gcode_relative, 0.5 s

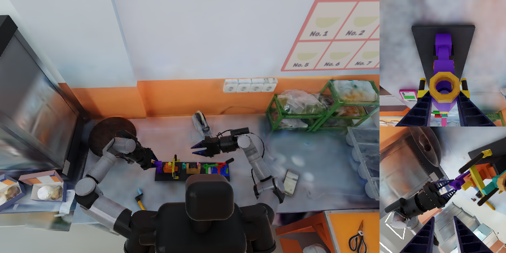R 417 -2 235, 9 93 -37, -54 -26 -80, 29. L 386 212 132, -2 -45 -89, 100 -6 1, 34. Camera -100 49 1320, 53 -3 -85, -5 -100 1

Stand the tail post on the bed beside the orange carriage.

T1 G91 G1 X0.0 Y0.0 Z0.0 A0.0 B0.0 C0.0 S29.8
T2 G91 G1 X0.0 Y-0.2 Z-8.6 A0.0 B0.0 C0.0 S0.0
